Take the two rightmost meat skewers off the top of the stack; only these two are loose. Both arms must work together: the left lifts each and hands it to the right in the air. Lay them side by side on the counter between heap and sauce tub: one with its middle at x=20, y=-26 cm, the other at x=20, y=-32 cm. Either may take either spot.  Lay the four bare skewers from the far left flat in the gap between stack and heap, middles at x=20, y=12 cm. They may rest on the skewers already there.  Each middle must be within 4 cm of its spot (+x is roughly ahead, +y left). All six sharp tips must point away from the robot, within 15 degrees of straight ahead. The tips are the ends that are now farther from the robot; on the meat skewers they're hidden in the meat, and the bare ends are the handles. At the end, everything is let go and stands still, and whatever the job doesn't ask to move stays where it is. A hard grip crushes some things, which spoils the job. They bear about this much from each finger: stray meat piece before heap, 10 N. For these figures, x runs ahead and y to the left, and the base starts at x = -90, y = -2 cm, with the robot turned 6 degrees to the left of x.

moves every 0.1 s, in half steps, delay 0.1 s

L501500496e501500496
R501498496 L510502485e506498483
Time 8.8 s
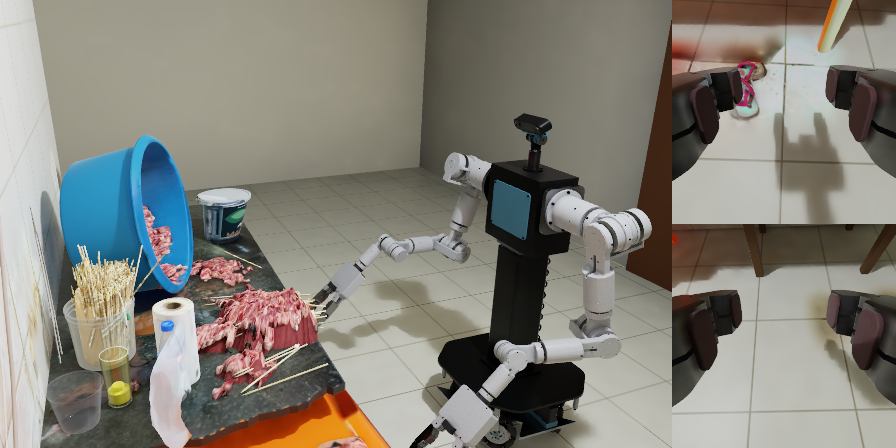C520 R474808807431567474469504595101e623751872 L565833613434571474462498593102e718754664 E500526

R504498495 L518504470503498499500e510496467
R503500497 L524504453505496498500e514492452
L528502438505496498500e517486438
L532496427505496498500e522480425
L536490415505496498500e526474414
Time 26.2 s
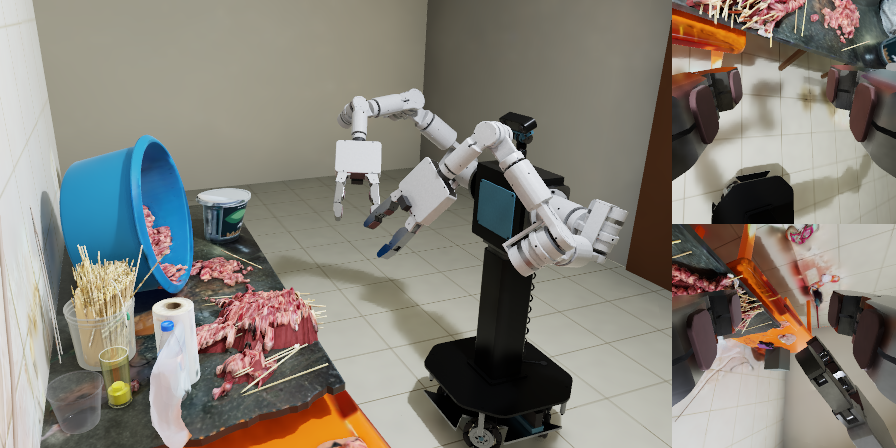C520 R515659702496570429600501495101e574586842 L529661657439576522472453584102e640638601 E500526

B519503497
B520503497
B520503498
B520503498
B520502498
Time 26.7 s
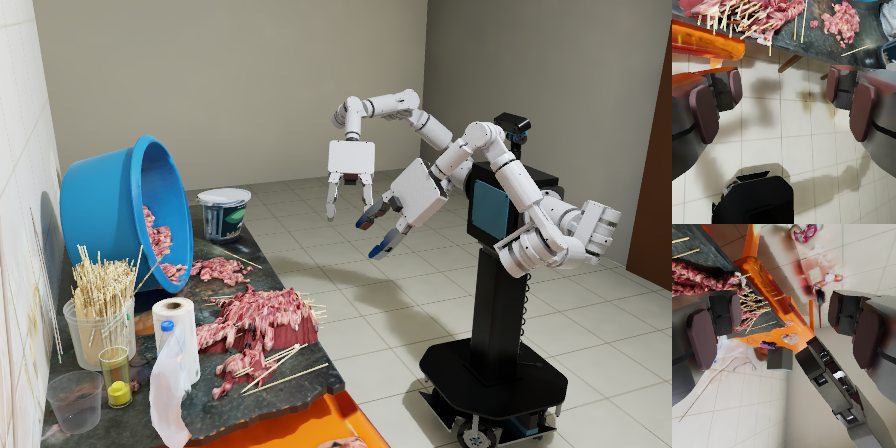C520 R509659700495570429600501494101e569586840 L522661655439576522472453584102e633638598 E500526

B520502498
B520502498
B520503498
B520503497
B520503497
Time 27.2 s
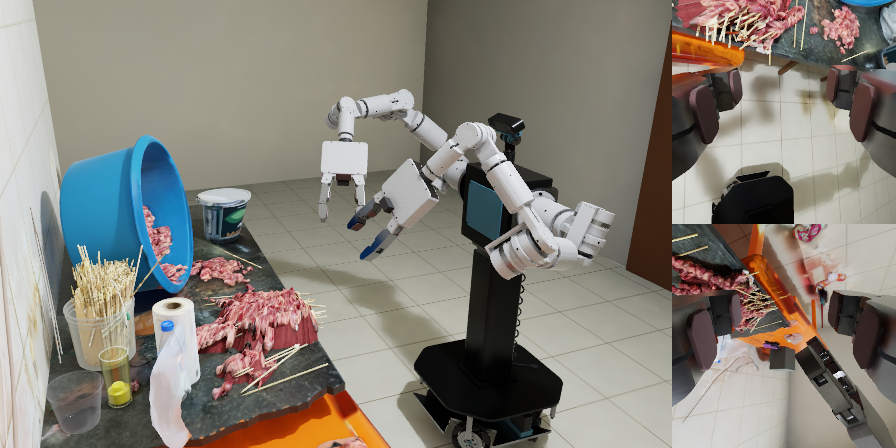C520 R503659698495570429600501494101e563586838 L516661653439576523473453584102e627638596 E500526

B520503498
B520503498
B520503497
B519502498
B519502498
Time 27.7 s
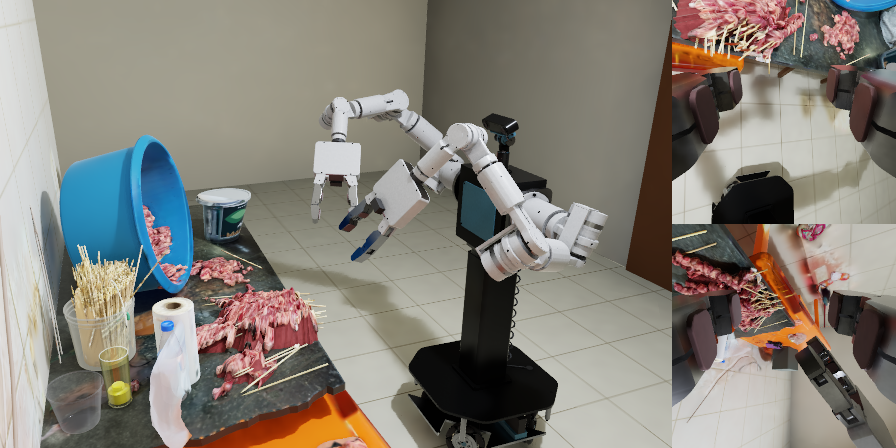C520 R497659696495570429600501493101e558586836 L510661651439576523473453584102e620638593 E500526

B519502498
B520503498
B520503498
B520503497
B520503497
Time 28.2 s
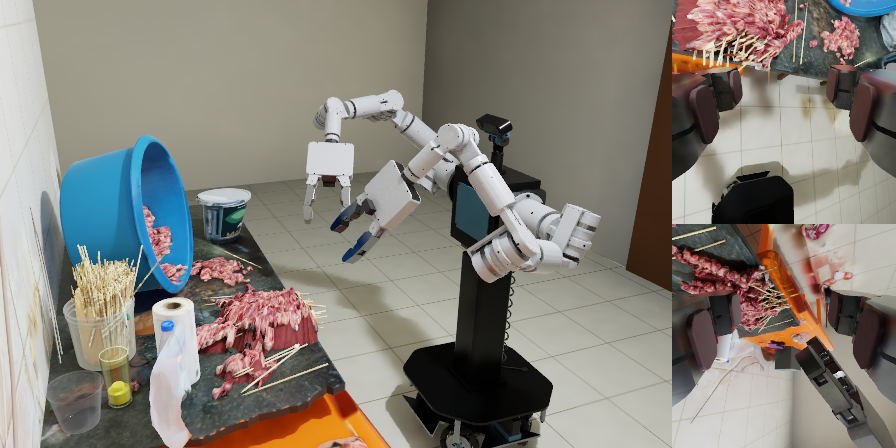C520 R491659694494570429600501493101e552586834 L503661649439576523473453584102e614638591 E500526

B520503498
B520503498
B520502498
B520502498
B520502497
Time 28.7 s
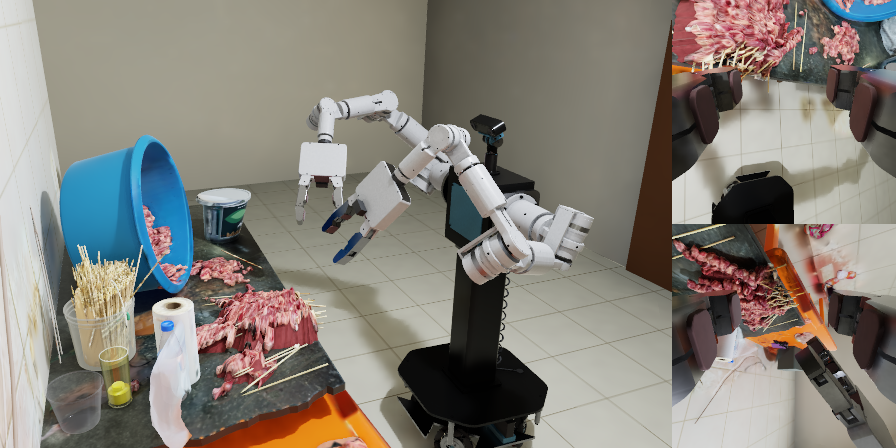C520 R484659692494570429600501492101e547586831 L497661647439576523474453584102e607638589 E500526

B520503497
B519503498
B519503498
B519503498
B520503498
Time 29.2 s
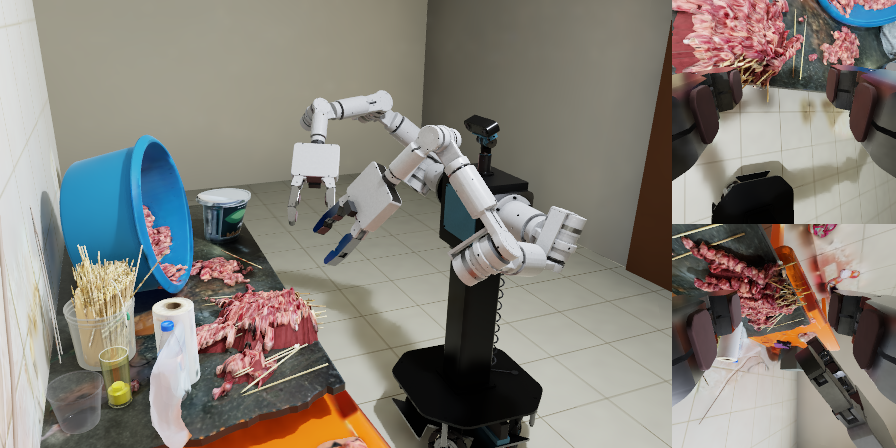C520 R478659691494570429600501492101e541586829 L491661645440576524474453584102e600638586 E500526

B520502498
B520502498
B520502498
B520503497
B520503497
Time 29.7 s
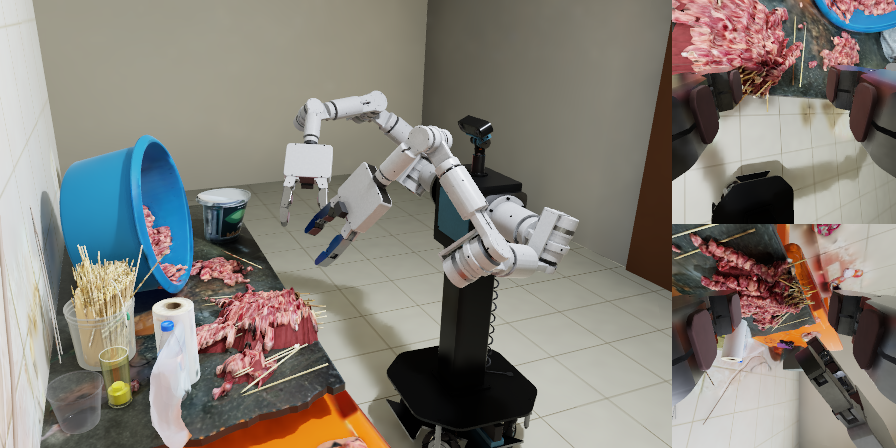C520 R472659689493570429600501492101e536586827 L484661643440576524474453585102e594638584 E500526

B520503497
B520503498
B520503498
B520503498
B519502498
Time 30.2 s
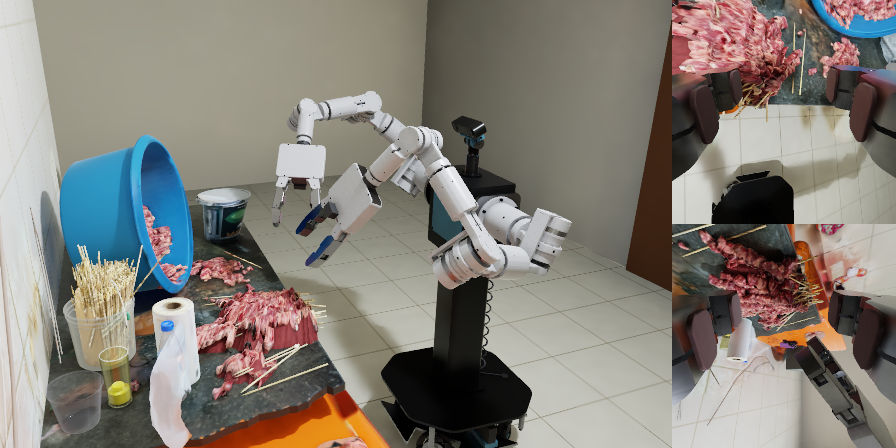C520 R466659687493570429600501491101e530586825 L478661641440576524475453585102e587638582 E500526

B519502498
B519502498
B520503498
B520503497
B520503497
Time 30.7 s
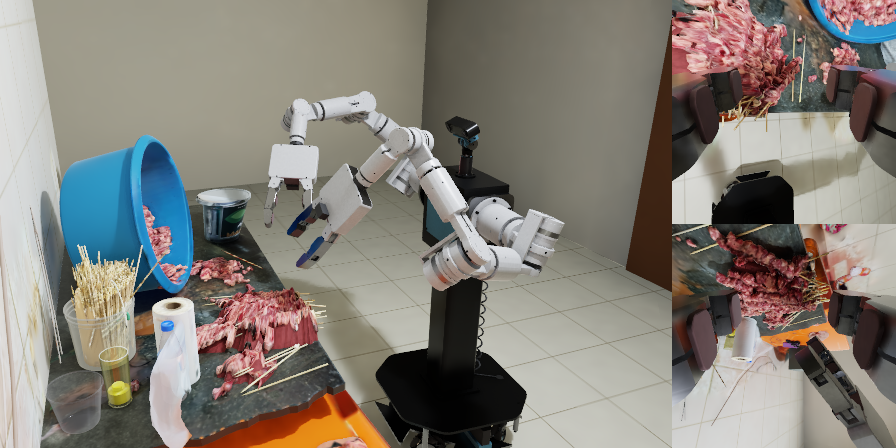C520 R460659685493570429600501491101e525586823 L472661640440576525475453585102e580638579 E500526

B520503498
B520502498
B520502498
B520502498
B520503498
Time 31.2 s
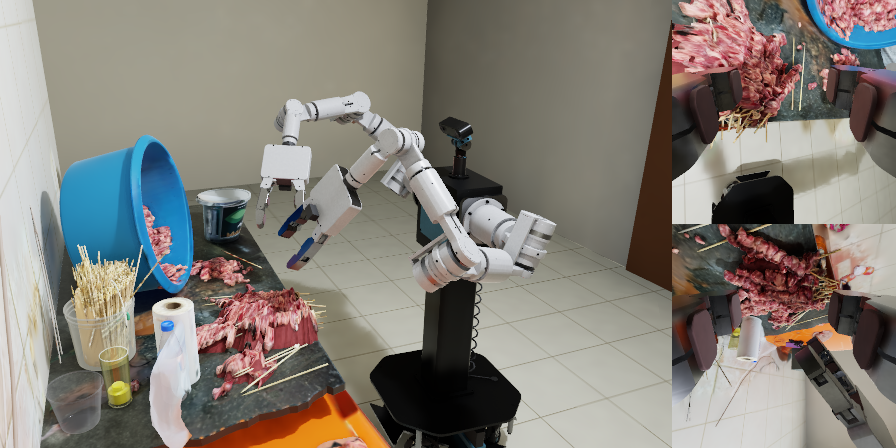C520 R454659684492570429600501490101e519586821 L465661638440576525476453585102e574638577 E500526

B520503498
B519503497
B519503497
B519503498
B520502498
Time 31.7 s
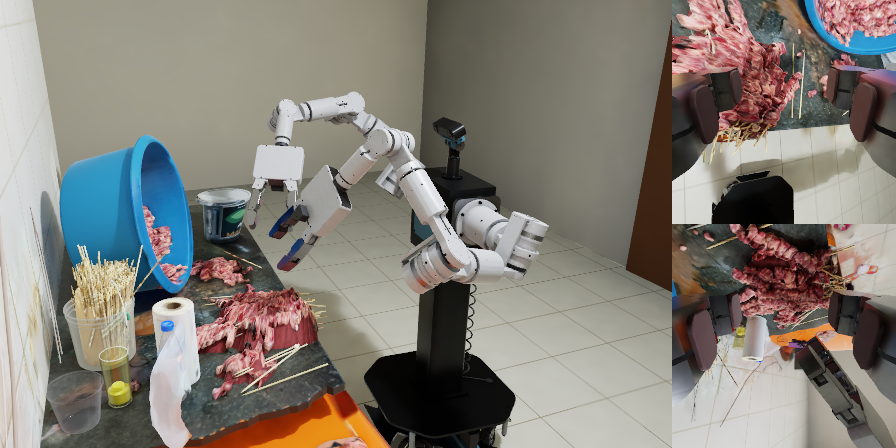C520 R448659682492570429599501490101e514586819 L459661636440576525476453585102e567638575 E500526

B520502498
B520502498
B520502497
B520503497
B520503498
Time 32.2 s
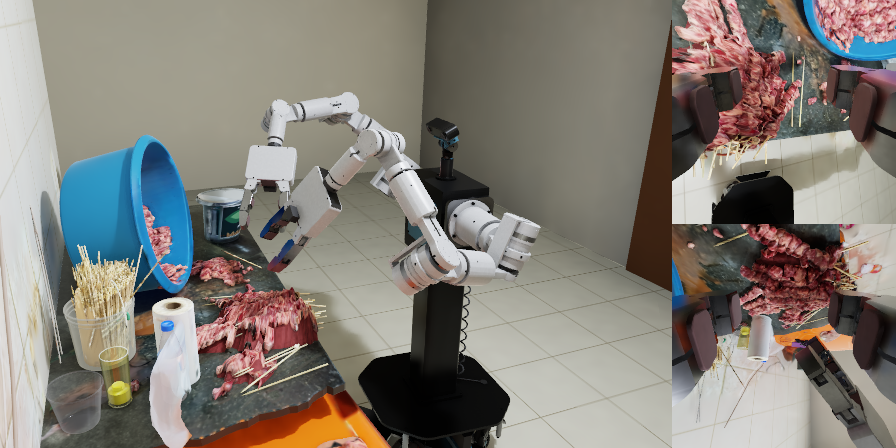C520 R441659680492570429599501489101e509586817 L452661635440576525477453585102e561638573 E500526

B515502498
B510502499
B505501499
hold
hold
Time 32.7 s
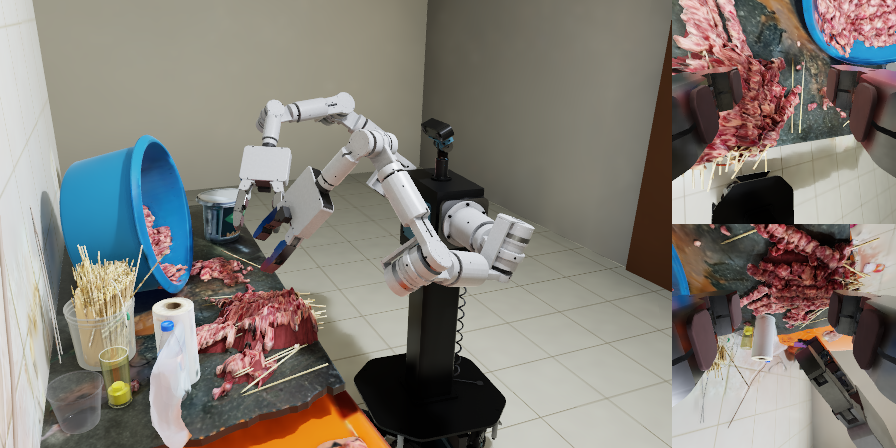C520 R438659679491570429599501489101e505586816 L449661634440576526477453585102e556638571 E500526

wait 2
L502500501500500500460
L501502502500500500460
L501502502500500500480
L504504501500500500473
L504504501500500500506
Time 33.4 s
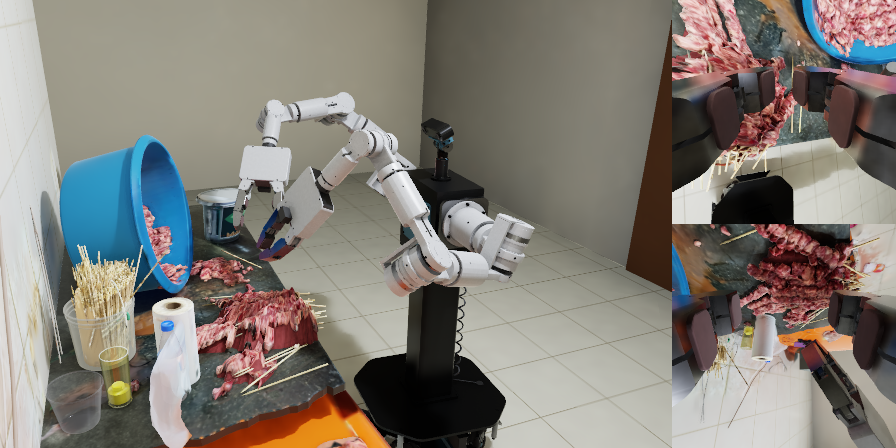C520 R438659680491570429599501489101e505586816 L449661634441576526477453585038e556639571 E500526

L503502503
L504502501
L504504501
L503504503
L503502503
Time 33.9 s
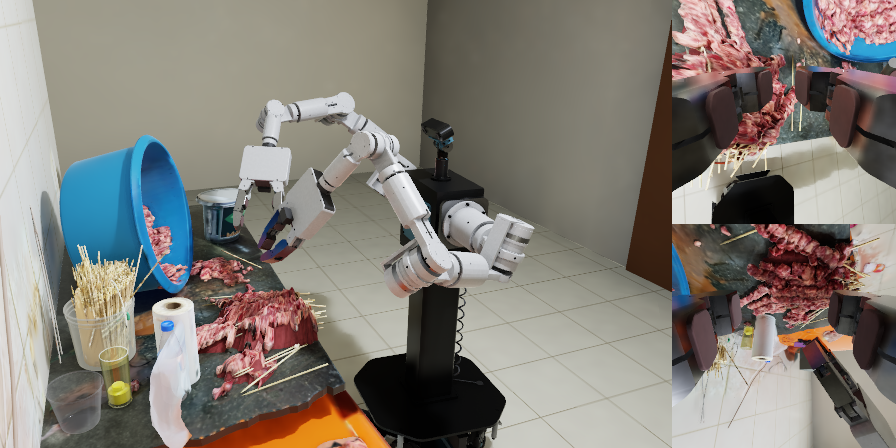C520 R438659680491570429599501489101e505586816 L450662635441576526477453585034e556639571 E500526

hold
hold
hold
hold
hold
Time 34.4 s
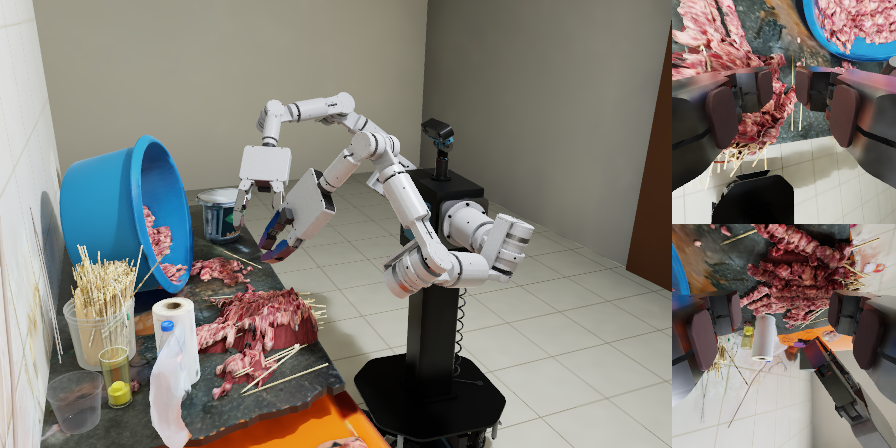C520 R438659680491570429599501489101e505586816 L450662635441576526477453585037e557639571 E500526

hold
hold
hold
hold
L513520519488510499500e491498510
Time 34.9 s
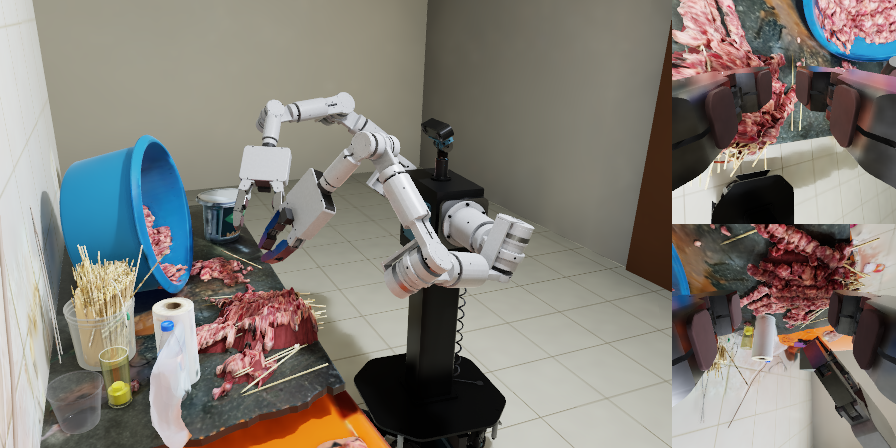C520 R438659680491570429599501489101e505586816 L450662635441576526477453585034e555639573 E500526

L550572556458534494500e468490537
L592620585422560489500e444484571
L616636580401578490500e430480596
L613618554398582491500e436484604
L588580526414570494500e450488594
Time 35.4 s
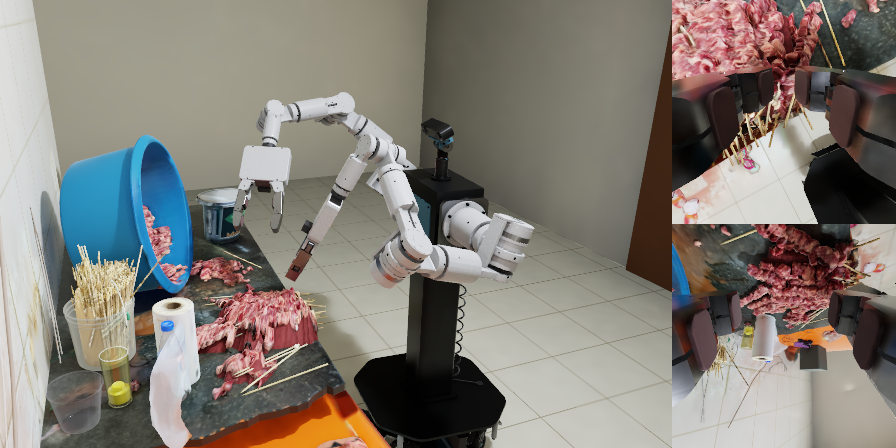C520 R438659680491570429599501489101e505586816 L473690650454588495528520594037e545636586 E500526

L553540511445544496500e469492562
L520514504479516500500e488496526
L504504501
hold
hold
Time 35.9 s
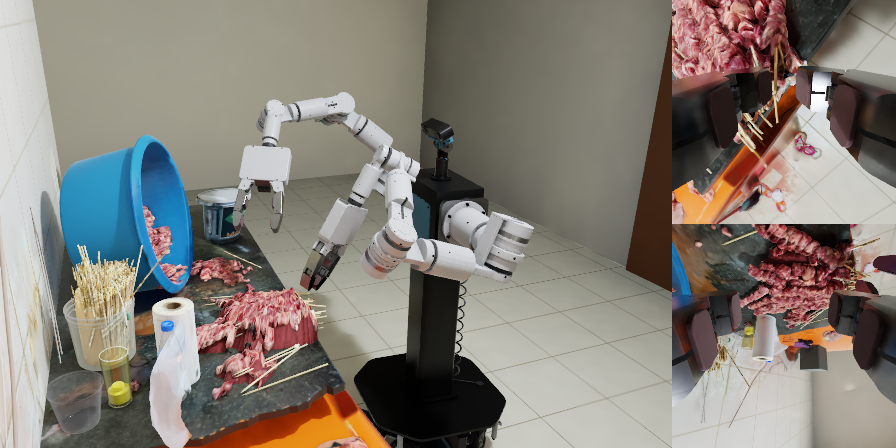C520 R438659680491570429599501489101e506586816 L480696652452586483546541579036e539635597 E500526

hold
hold
hold
hold
hold
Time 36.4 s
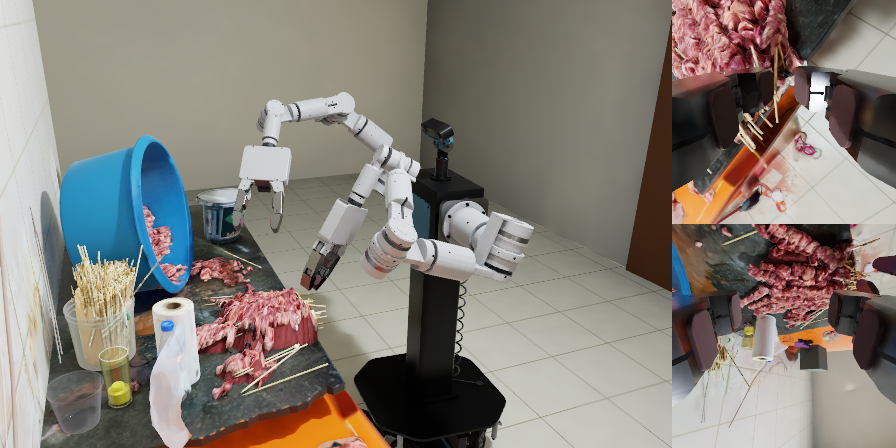C520 R438659680491570429599501489101e506586816 L480696652452586483546541579035e539635597 E500526

hold
hold
hold
hold
hold
